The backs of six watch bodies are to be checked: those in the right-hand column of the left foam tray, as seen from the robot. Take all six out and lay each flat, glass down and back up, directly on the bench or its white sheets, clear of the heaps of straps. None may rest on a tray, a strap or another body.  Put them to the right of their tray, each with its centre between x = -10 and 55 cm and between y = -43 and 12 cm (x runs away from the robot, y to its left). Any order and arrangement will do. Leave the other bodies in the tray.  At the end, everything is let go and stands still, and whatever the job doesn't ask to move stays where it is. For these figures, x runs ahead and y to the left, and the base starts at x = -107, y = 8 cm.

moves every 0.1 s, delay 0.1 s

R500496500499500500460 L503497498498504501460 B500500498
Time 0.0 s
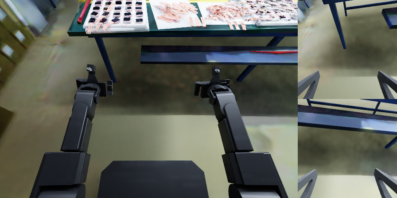C560 R570630351505554584599488502099e580607233 L439628350491552585599513503099e434606232

R498494500498500501460 L507496495496507502460
R497480503498500502471 L510482490496512505463
R497470506497501502492 L518470486496517506484
R497461509498501502500 L521464484496519507500
R498461509498501502500 L521467483495519507500
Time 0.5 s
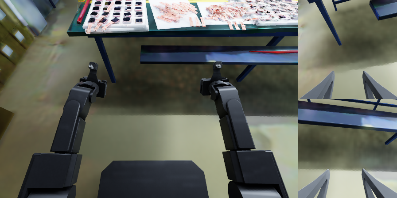C560 R570625350505561579599489502055e579606236 L443624346503562579597517484048e427604232

R498464507498501503500 L521467483496519506500
R498465506498501503500 L522466484496519506500
R499465506498501502500 L521463486497519507500
R498464507498500502500 L522462488497519507500
R498464507498500502500 L521464487497518507500
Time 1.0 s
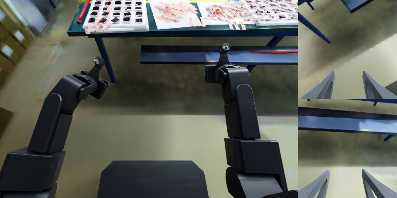C560 R569610352505568574600491501056e579605244 L453613336520574565585520451048e416599235

R500465506498501502500 L522466486497519506500
R500465506498501502500 L522466484496519506500
R500466506497501502500 L519467485496518507500
R500465506497501502500 L521467485497519507500e473470533
R500465506498501502500 L521469485496519507500e471464536
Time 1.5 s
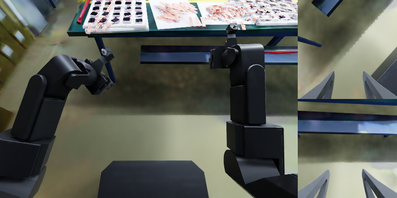C560 R569595354505574567600494500056e581601255 L463599328532583546564518425048e408591246

R499466506498501502500 L516471482496520509500
R499468506497500502500 L520471483496519507500
R499467506497500502500e596433534 L521473482495519507500e470439544
R506467504496499496500e612408537 L514473482496519510500
R512468502495500493500 L515474482496519509500
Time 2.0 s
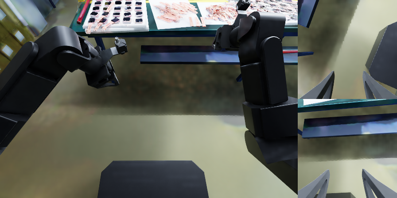C560 R568580356499579561600504497056e596586269 L472586320534591525535512407048e395569266

R502468504496499495500 L519476479494520507500e495440539
R489477503495497500500 L516479481495520508500e500441536
R496480501495499498500 L510481485496518508500
R503486500496501499500e513458511 L507489488495515506500
R504490501497500498500 L505495494496510505500e507470517
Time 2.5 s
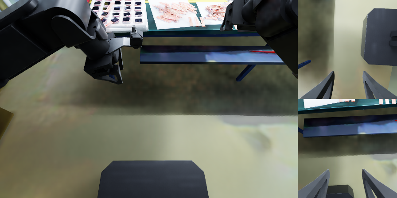C560 R568566358501583556600501497056e618553282 L480574311530595504503503400048e393543282

R502499500 L502500500498504504500e504480511
R500505499 L499502505
R500506498 L499505504
R500505498 L499505504
R500505499 L499505504
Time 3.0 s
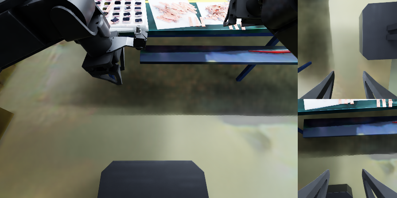C560 R568563358502583555600500497056e619547284 L480572310527596500496501400048e394536286

R500505499 L500504504
R501503499 L500502502
R501502500
R501502500
hold
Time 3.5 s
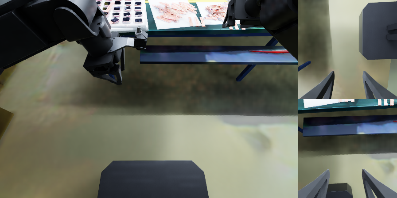C560 R568564358502584554600500498056e619547284 L480573311526597500497501400048e394536286

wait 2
B505500500
B510499500
B514498501
B518498501
B520497502
B521497502
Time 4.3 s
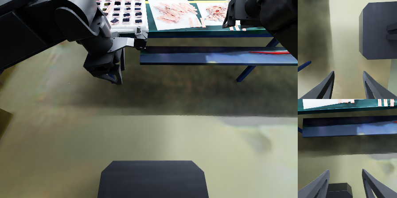C559 R567562357502584554600499497056e617545283 L478571311526597500496500400048e392534287

B521496502
B521496502
B521496501
B520497501
B520497502
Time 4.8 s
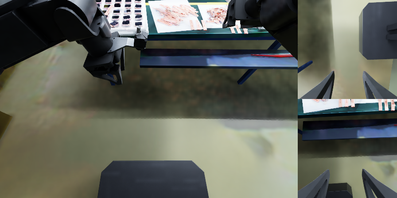C560 R568565360502584554600499497056e619548285 L480574313526597500496500400048e393537289

B520497502
B520496502
B521496502
B521496501
B521496501
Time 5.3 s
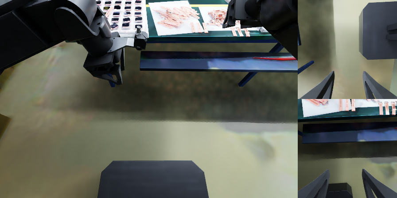C560 R566567357502584554600499496056e616550282 L477576310526597500496500400048e391539286

B521497502
B520497502
B520497502
B520497502
B520496501
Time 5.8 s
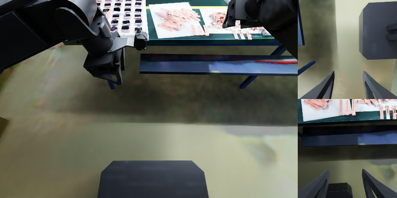C559 R571566358504584554600499494056e619549283 L481576313526597499494500400048e394538292

B521496501
B521496502
B521496502
B521497502
B520497502
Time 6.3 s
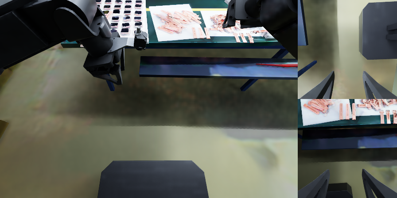C559 R569563359502584554600499497056e620546284 L481572312526597500496500400048e394535288

B520497501
B520497501
B521496501
B521496502
B521496502
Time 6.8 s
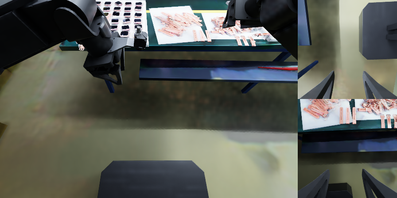C560 R569565358502584554600499497056e619548284 L480574311526597500497500400048e394537287

B521496502
B520496502
B520497501
B520497501
B520497502
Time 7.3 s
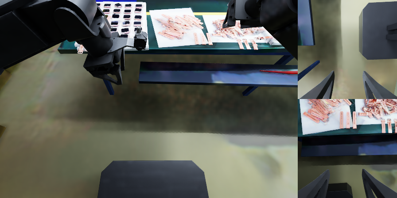C560 R570565359502584554600499497056e620548285 L481574312526597500497500400048e395537288

B521497502
B521496502
B521496502
B521496502
B521496501
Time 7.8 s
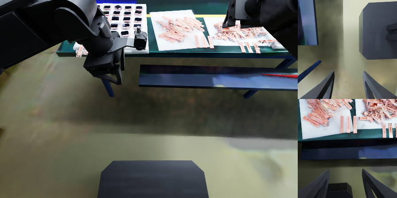C560 R571563355503584554600499496056e621546280 L482572309526597499496500400048e395535286

B520496501
B520497501
B520497502
B520497502
B521497502
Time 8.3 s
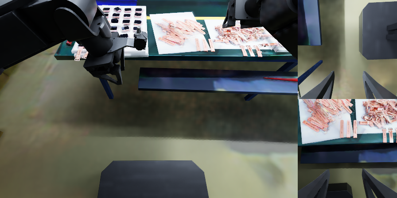C560 R570565358502584554600499497056e621548283 L482574310526597500497500400048e395537286

B521496502
B521496501
B521496501
B520496502
B520496502
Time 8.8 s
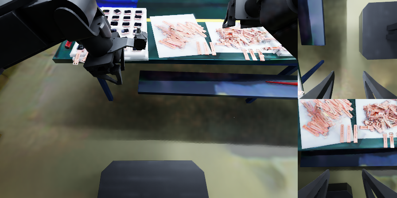C560 R569567355502584554600499497056e619550280 L480576307526597500497500400048e394539283

B520497502
B520497502
B521497502
B521497501
B521496501
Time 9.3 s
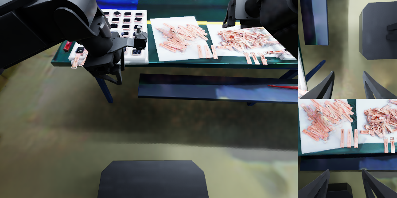C560 R571563357503584554600499495056e621546282 L482572311526597499495500400048e395535288

B521496501
B520496502
B520496502
B520496502
B520497502
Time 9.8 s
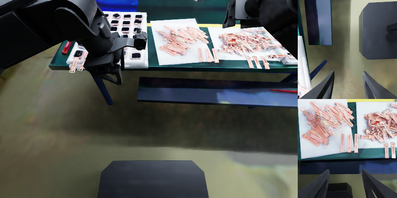C560 R568565358502584554600499497056e619548284 L480574311526597500497500400048e393537287

B521497501
B521497501
B521496502
B521496502
B521496502
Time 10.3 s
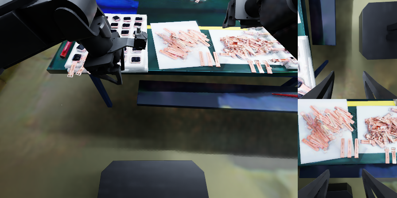C560 R569567359502584554600499497056e620549284 L481576311526597500497500400048e394539287

B520496502
B520497501
B520497501
B520497501
B521496502
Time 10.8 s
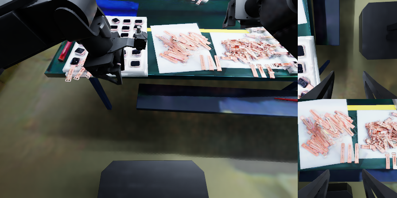C559 R569564358502584554600499496056e619546283 L480573311526597499496500400048e394536287

B521496502
B521496502
B521496502
B520496501
B520497501
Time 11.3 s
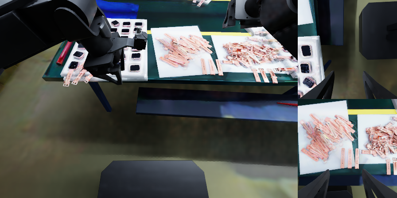C560 R573562358502584554600499496056e624545283 L485571311526597499496500400048e398534287

B520497502
B520497502
B521496502
B521496502
B521496501
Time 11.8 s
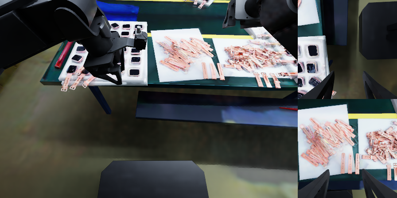C560 R565561359502584554600499497056e616544284 L477571312526597500497500400048e391533288

B521496501
B521497501
B520497502
B520497502
B520496502
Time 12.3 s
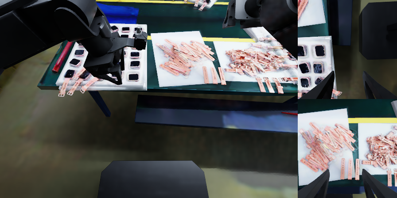C559 R567564359502584554600499497056e618547285 L479573312526597500497500400048e392536288

B520496502
B521496502
B521496501
B521497501
B521497502
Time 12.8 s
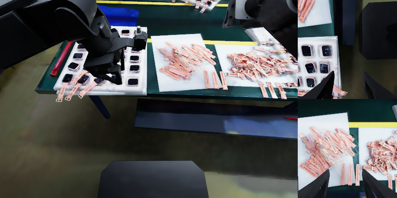C561 R570567361502584554600499497056e620549286 L481576314526597500497500400048e395538289

B520497502
B520496502
B520496502
B520496501
B521496501
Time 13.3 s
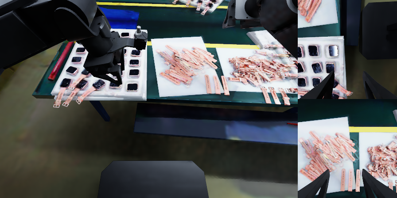C559 R565564361502584554600499497056e616547287 L477573314526597500497500400048e390536290

B521496502
B521496502
B521497502
B520497501
B520497501
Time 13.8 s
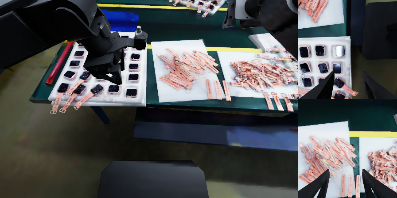C560 R570560360502584554600499496056e620543285 L481569313526597499496500400048e395532289

B520496502
B520496502
B521496502
B521496502
B521497501
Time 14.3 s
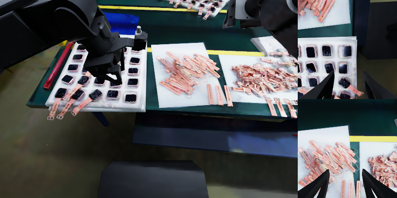C559 R570565359502584554600499496056e620548284 L482574312526597499496500400048e395537288

B521497501
B520497501
B520496502
B520496502
B520496502
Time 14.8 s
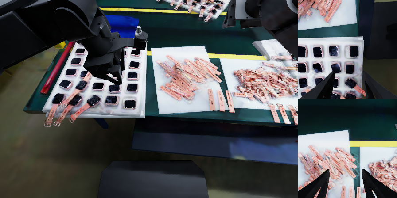C560 R570563359502584554600499496056e620545284 L481572312526597499496500400048e394535288

B521496502
B521496502
B521496501
B520497501
B520497501
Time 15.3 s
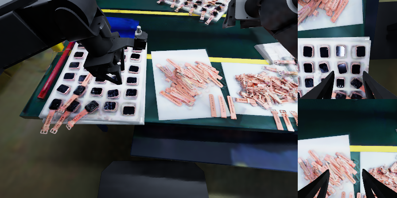C560 R568564359502584554600499496056e618547284 L479573312526597499496500400048e393536288

B520497502
B520497502
B521496502
B521496502
B521496502
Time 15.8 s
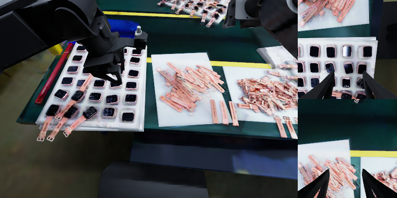C559 R570566358502584554600499497056e621549283 L482575311526597500497500400048e395538287

B521496501
B520496501
B520496501
B520496502
B520497502
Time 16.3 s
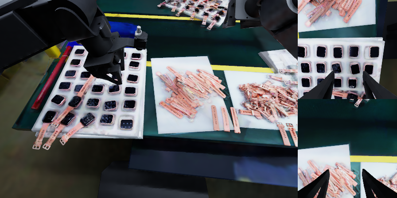C560 R569564359502584554600499497056e620547285 L481573312526597500497500400048e394536288

B516497501
B511498501
B506499501
hold
hold
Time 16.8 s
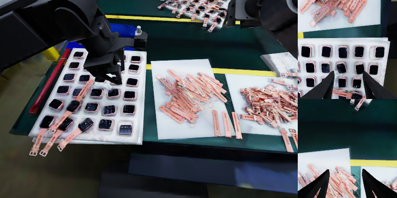C559 R570561359502584554600499497056e620544285 L481571312526597500497500400048e395533288

hold
L501502492500500502515
L502503485500500504515
L505508470500503505509e502488505
L508509456501506506500e503487506
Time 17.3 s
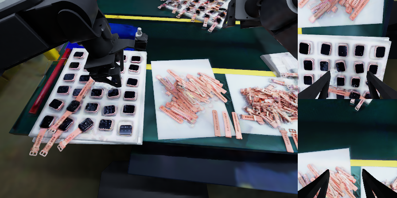C559 R570561359502584554600499497056e620544285 L481573311522597499501498400062e395533288

L506507452502507507500
L506502463502507503500
L507509466501507503500e508491509
L507519465501505505500e513493513
L506521461501507507500
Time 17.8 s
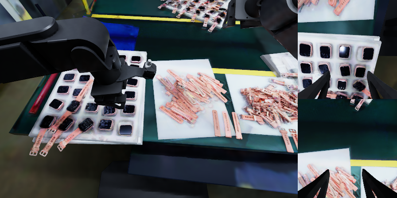C559 R570561359502584554600499497056e620544285 L482580298512599499502499400063e397531291

L507511468500507503500
L506513474499506502500e512496510
L503515482500504502500e512490511
L501512485500506503500
L503507489501505501500
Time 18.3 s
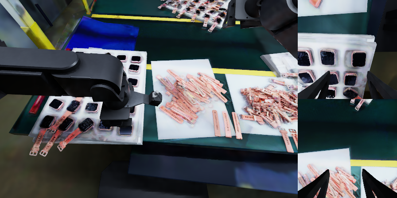C559 R570561359502584554600499497056e620544285 L483590290504600499500499400063e403530296

L503506489500504501500e511489510
L503506489499503501500e513484512
L501503492501504502500
L503501494501503500500
L502504492e512486509
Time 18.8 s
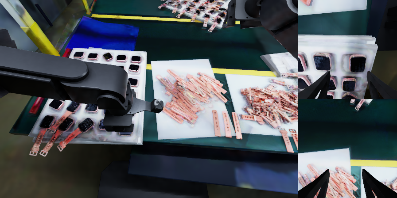C559 R570561359502584554600499497056e620544285 L484595288501600500498500400063e407527299

L503504492500502501500e515483511
L499499495501503503500
L503497494500503500500
L501497494e504492503
L502496495e504492503
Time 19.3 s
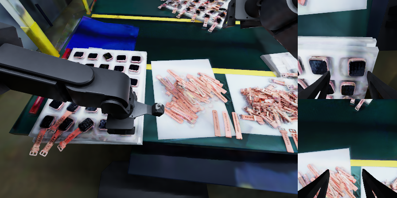C559 R570561359502584554600499497056e620544285 L484598287500600499498499400063e411524302

L502495496
L502495496
L502495496
L502496496
L502497495
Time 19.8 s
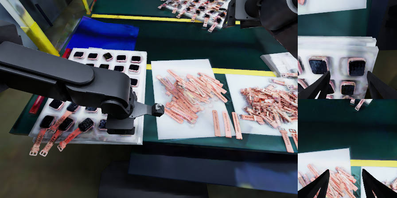C559 R570561359502584554600499497056e620544285 L484597287499600500498500400063e412523303

L501498496
L500499498
hold
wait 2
L498506499
L496510498
